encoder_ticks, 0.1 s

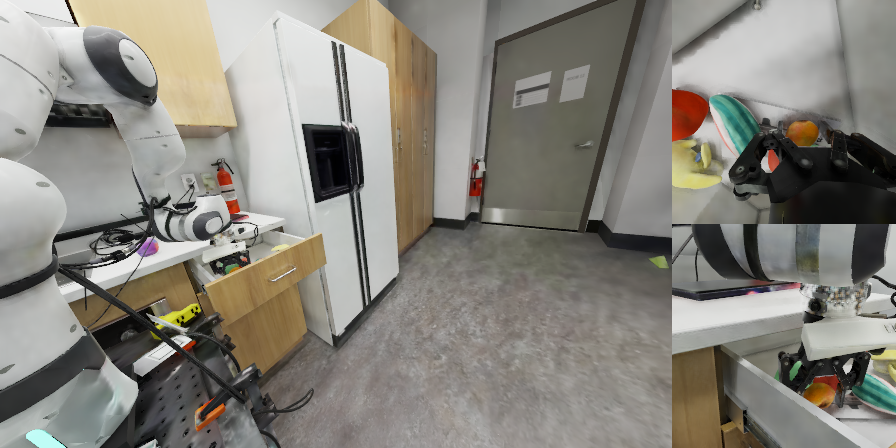R joints 46 34 4 -134 11 175 -31, 397 -343 55, 13 -5 -99, 36 93 0, 69. Camera -439 -182 449, 71 -63 -30, -69 -71 -13
2567,2430,2091,518,2170,4044,1697,69

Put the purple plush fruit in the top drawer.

2570,2395,2089,502,2170,4026,1699,69
